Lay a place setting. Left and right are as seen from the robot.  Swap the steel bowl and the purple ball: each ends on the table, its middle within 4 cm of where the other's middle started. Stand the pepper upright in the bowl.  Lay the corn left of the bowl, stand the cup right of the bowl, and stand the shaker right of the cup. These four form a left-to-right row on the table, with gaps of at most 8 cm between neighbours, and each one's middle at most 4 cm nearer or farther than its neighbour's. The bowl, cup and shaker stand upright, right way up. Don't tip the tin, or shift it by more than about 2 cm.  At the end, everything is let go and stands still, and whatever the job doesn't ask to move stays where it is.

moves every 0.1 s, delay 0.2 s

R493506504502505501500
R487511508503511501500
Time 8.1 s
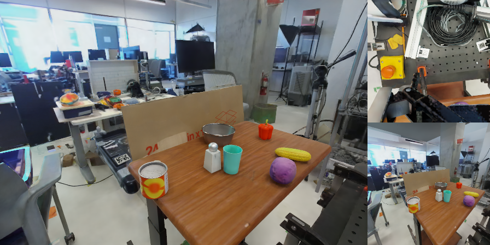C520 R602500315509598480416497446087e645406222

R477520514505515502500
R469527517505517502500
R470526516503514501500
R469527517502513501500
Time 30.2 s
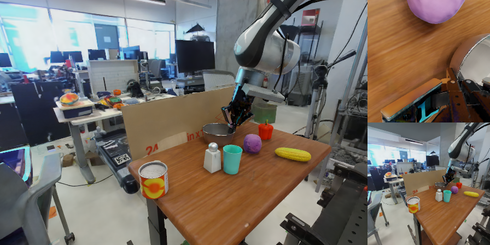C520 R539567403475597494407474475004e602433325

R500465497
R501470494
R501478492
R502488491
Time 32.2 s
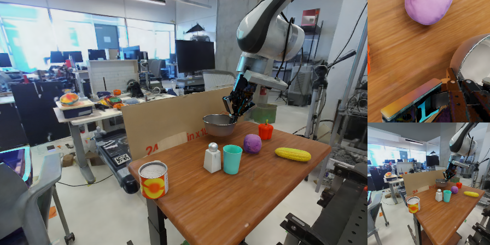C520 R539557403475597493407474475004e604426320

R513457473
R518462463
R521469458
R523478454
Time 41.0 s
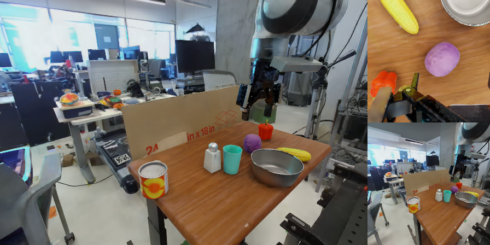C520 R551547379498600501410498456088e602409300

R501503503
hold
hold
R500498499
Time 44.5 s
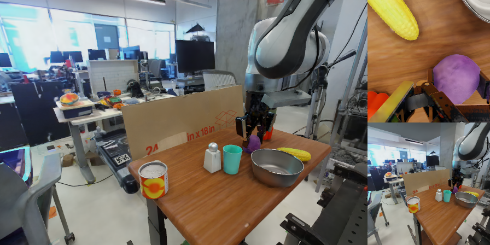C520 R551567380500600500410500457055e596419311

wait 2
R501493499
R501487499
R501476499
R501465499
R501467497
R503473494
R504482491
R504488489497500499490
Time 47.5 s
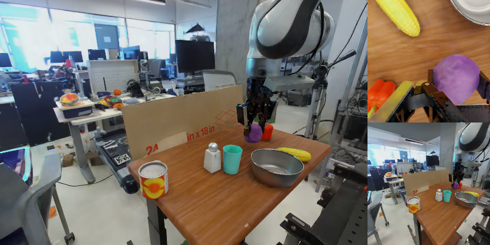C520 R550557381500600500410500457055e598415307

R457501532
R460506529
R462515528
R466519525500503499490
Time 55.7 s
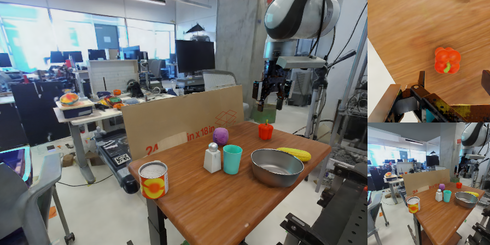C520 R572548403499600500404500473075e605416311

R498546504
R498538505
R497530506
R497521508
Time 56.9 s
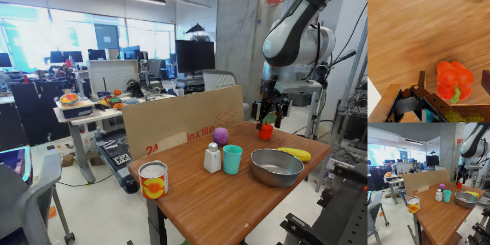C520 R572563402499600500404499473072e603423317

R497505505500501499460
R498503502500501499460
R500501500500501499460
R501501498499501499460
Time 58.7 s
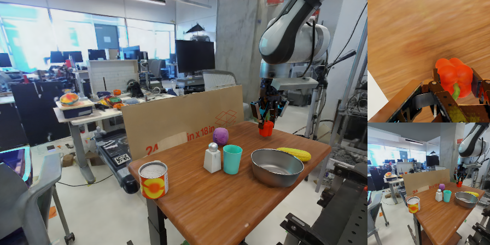C520 R571560404500600499403500474041e602423317

R501487498
R501489497
R501491497
R501495497
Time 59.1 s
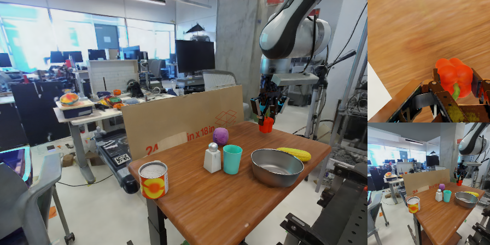C520 R571558405500600500403500474041e603421316

R501498497
hold
hold
R499502501
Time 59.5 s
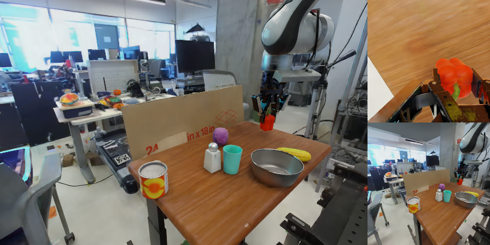C520 R572556404500600500403500474041e603420314

R499501502
R499501503
R499501503
R499501503
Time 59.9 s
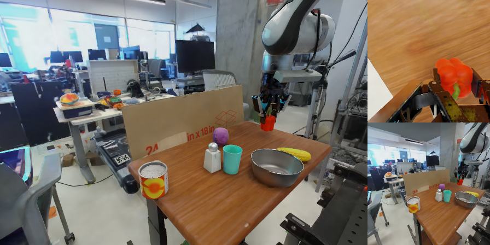C520 R572556403500600500403500474041e603419314

R499501503
R499501503
R498492500
R497482498
R493472484
R490463470
R489467455
R488472445
R488479441
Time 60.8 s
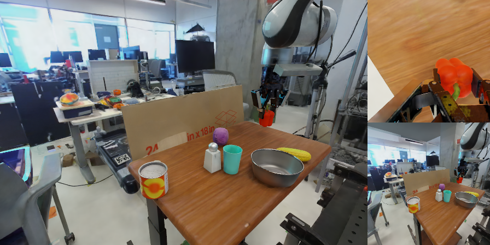C520 R569549400499600501404499473041e604415310

R492486451
R493490453
R493492454
R490494451
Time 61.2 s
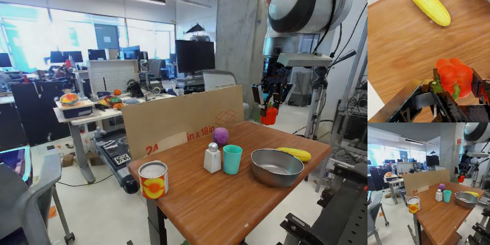C520 R564544387499600499404499472041e605408301

R491495460
R490495459
R490496458
R489496454
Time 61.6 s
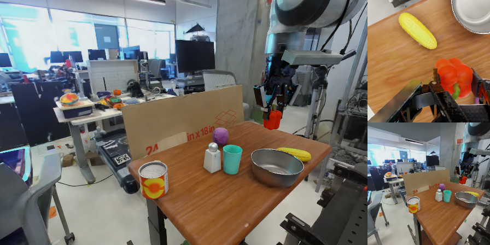C520 R561543375500600498404499472041e605405294

R492497462
R491500461
R491504460503501499490
R489508456
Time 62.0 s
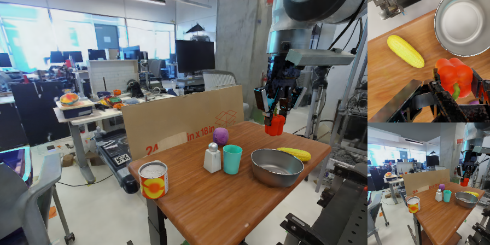C520 R557543363500600498404499473041e605402289

R492506464
R494516470
R496523478
R497527483
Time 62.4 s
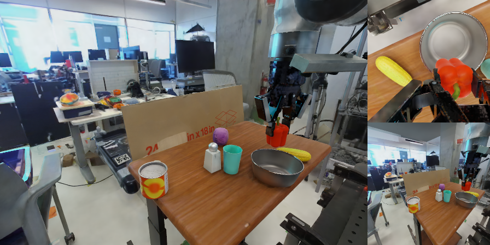C520 R554547352500600498404499473041e605401286

R497531489
R497531494
R497529499
R498525501
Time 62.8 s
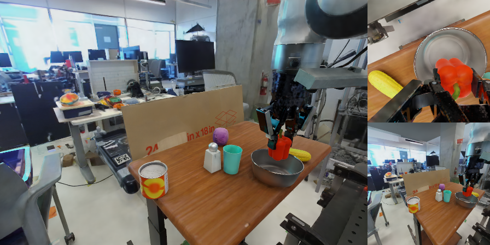C520 R554553347500600499404500473041e603402287

R498521502
R498517504
R498515504
R498514505
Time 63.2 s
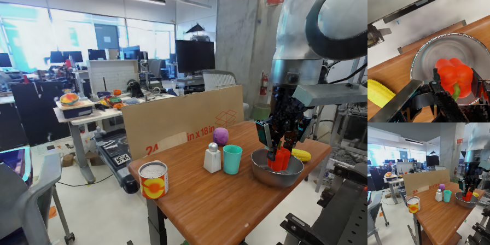C520 R554559346500600498404499473041e600404291

R497512505
R497512505
R496512505
R496510506
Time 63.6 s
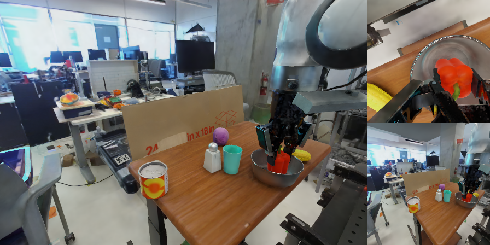C520 R554562346500600498404499473041e599406293

R497508506
R497506506
R497505506
R497505505
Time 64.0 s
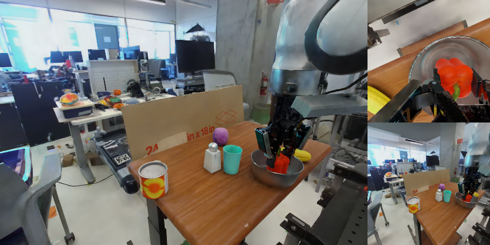C520 R554563346500600498404499473041e598406294

R497505505
R497505504501500500518
R498503502501500500518
R499502502500500500518
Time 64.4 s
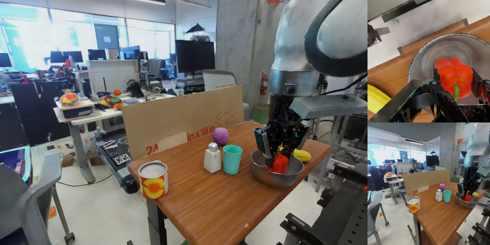C520 R554564347500600500404500473041e598407295

R500500501500500500512
hold
hold
hold
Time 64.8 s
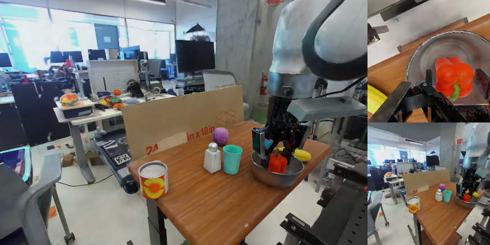C520 R553564348500600500404500473059e597407295

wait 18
R501493499
R501488499
R501477498
R501468498
R502459498500493500500
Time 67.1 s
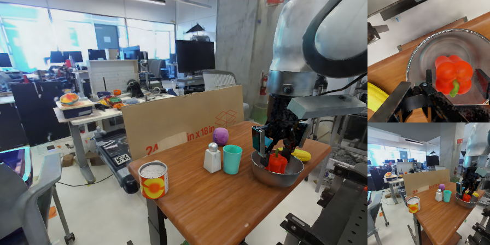C520 R553562348500600500404500473059e599406293

R502452498500485500500
R509452502499480500494
R515454507499477500494
R524469516499476500500
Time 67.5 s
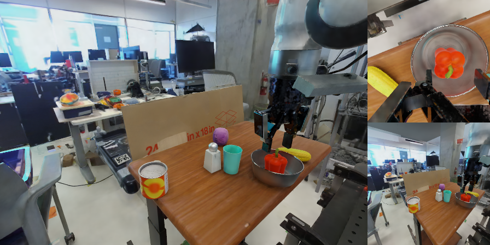C520 R553550349501600501407501463057e604402287

R531482522499475501500
R535495526499475501500
R536503528499475501500
R534508529499476500500
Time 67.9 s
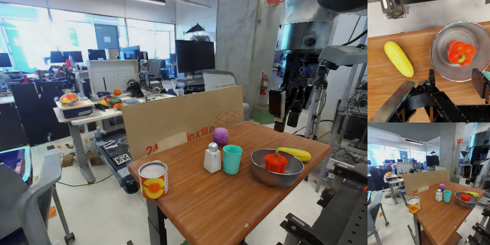C520 R561541355501600501419501442052e609398281

R528509528499478501500
R521511525499482501500
R514513523499484501500
R509515522499485501500
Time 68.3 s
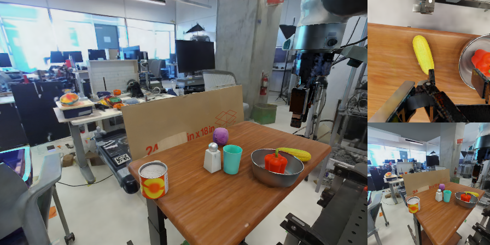C520 R573542361501600501434501425052e611399283

R505515520499487501500
R503515519500489501500
R502514518500491501500
R500514517501490502500
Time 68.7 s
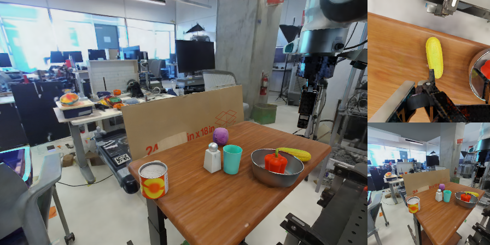C520 R577544364501600500444501417052e612399286

R499515516501489502500
R499516515501488502500
R498516515501488502500
R496514514501491502500
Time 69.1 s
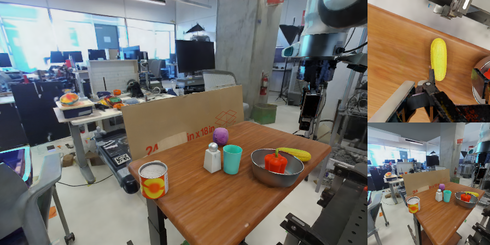C520 R578546365501600499453500412052e612400288

R495511513501494502500
R494509512501497502500
R493508512
R493507512
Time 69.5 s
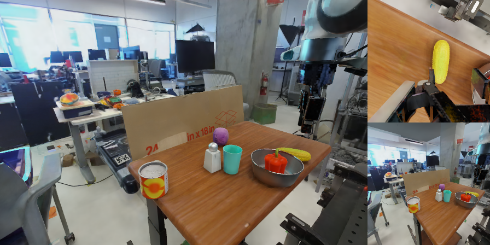C520 R579548366501600499459499409052e611401290

R493507511
R494507510
R496506507
R498504504
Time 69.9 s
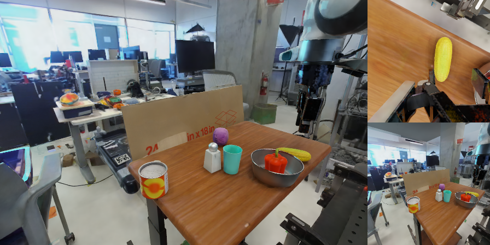C520 R578549368500600500460500408052e611402291

hold
hold
R501497499
R501497498
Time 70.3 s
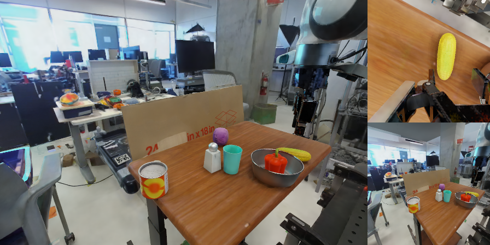C520 R577550369500600500460499408052e610403293

R501497498
R501497498
R501497498
R501497498
R501498498
R501498498
R501499497
R501499497
R501500497
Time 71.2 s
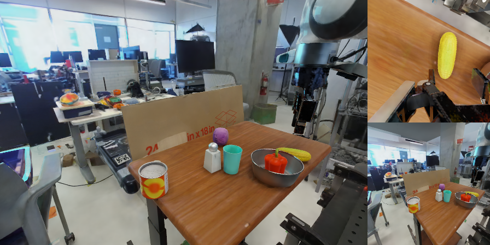C520 R577550369499600500460500408052e610403293

R501500497
R501500498
hold
hold
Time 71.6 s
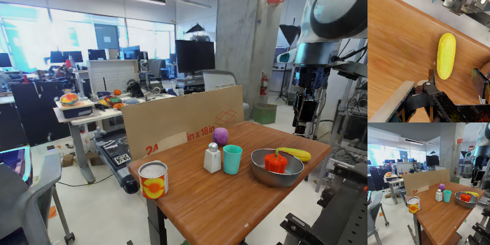C520 R577550369500600500460500408052e610403293

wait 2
R500508500500502500500
R500517500500504499500
R500531501500506499500
R499545503501508500500
R499542504501507500500
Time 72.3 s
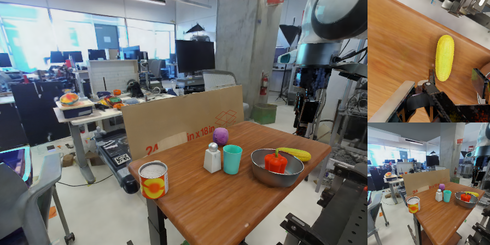C520 R578551368500600499459499409052e610403294

R499543505501505499500
R498541506501504499500
R497536508501503499500
R496533509
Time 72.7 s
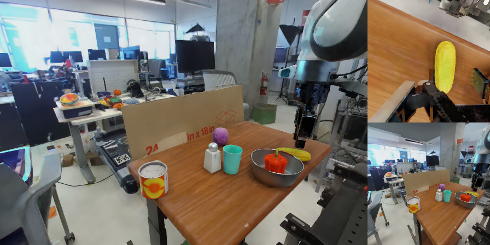C520 R579562366499600499455499411052e608407300

R496526510
R496521510
R496516510
R496512509
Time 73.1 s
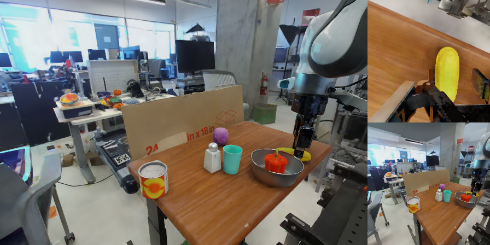C520 R579568366499600498454498411052e607410305

R496510509
R496508509
R496508508502501498460
R496508508502501498460
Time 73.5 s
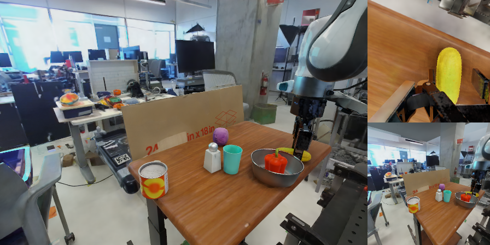C520 R578569367499600498454498411052e606412306

R497508506502500498460
R498507505501500499460
R500504503500500500470
R501503502500500500476
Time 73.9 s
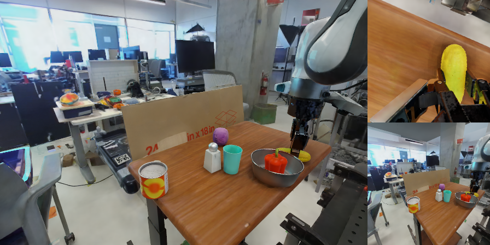C520 R577570368500600500454500411024e605412307

R501504500500500500476
R502503499500500500476
R502503499
R502503499
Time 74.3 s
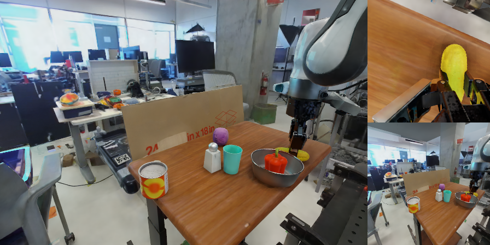C520 R577570369500600501454501411024e604413307

R501503499
R501503499
R501497499
R501490498
R501479498
R501468498
R502469497
R502472495
R503478492
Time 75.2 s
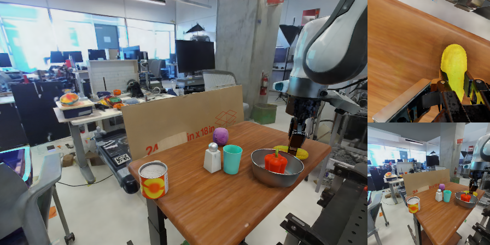C520 R577568370500600502454502411024e605412306

R504483490
R504485489
R504485489
R503486491
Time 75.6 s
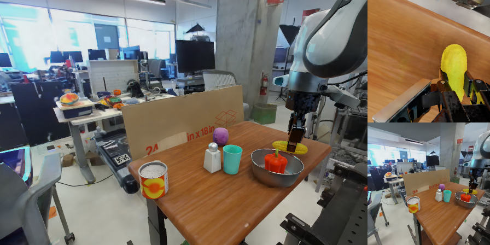C520 R577566371500600502454502411024e606410304

R501488494
R500492496
R500496498
hold
